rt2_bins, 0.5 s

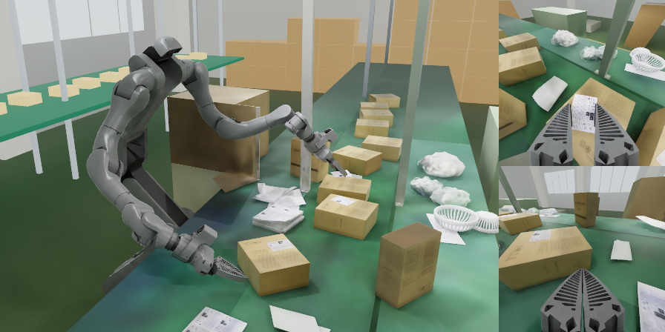R 528 -488 55, 78 32 -54, 38 -92 0, 0. L 688 357 138, 54 41 -73, 61 -79 0, 56. Camera 986 -1665 893, -33 88 -34, 94 35 0

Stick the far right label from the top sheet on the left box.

0 132 131 124 128 128 128 255 126 138 117 128 131 134 141
